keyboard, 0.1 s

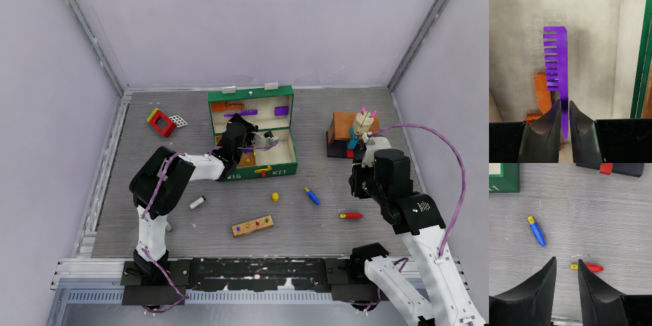R 289 740 367, -8 64 76, 100 0 10, 22. L -44 808 647, 26 23 94, -5 97 -22, 7. Camera 955, -2 87 50, 100 2 0

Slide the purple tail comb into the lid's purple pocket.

R> x1 L> d9 f1 w3 x7
